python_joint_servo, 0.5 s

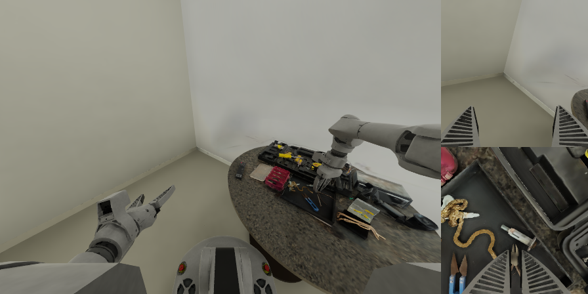R joints 11 -57 -92 -55 42 -74 48, 372 -526 21, 0 0 -100, 18 -98 0, 15. L joints 140 -17 -11 -168 -16 32 -10, 218 272 175, 93 2 -36, 13 -95 27, 119. Base. Camera -120 23 583, 86 0 -51, 0 -100 0
right.servo_j([0.194, -0.992, -1.610, -0.959, 0.733, -1.284, 0.842])
right.gripper.move(0.015)
left.servo_j([2.445, -0.296, -0.184, -2.940, -0.281, 0.552, -0.178])
left.gripper.move(0.119)
base.move(0.000, 0.000, 0.000)

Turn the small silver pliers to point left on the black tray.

right.servo_j([0.195, -0.996, -1.622, -0.963, 0.750, -1.279, 0.832])
right.gripper.move(0.004)
